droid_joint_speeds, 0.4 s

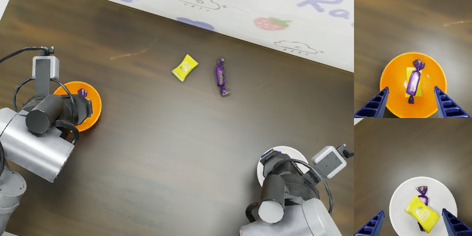R joints -17 -29 32 -135 -3 105 -11, 343 -185 126, 54 -14 -83, -51 -84 -19, 72. L joints -1 22 -3 -135 5 98 55, 342 297 118, 50 18 -85, 34 -94 0, 59. Camera 174 3 1009, 22 7 -97, 30 -95 0

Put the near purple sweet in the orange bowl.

done
